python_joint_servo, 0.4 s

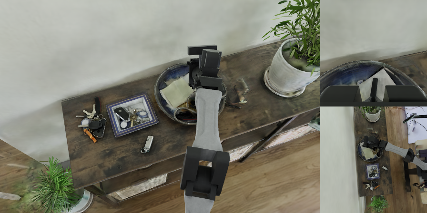R joints -28 155 147 -29 -14 -9, 610 -288 57, 79 -15 -60, -21 -98 -3, 6. Camera 152 3 757, 47 -16 -87, -32 -95 0
arm.servo_j([-0.493, 2.711, 2.560, -0.515, -0.243, -0.149])
arm.gripper.move(0.006)

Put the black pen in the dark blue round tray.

arm.servo_j([-0.491, 2.710, 2.558, -0.529, -0.241, -0.151])
arm.gripper.move(0.000)
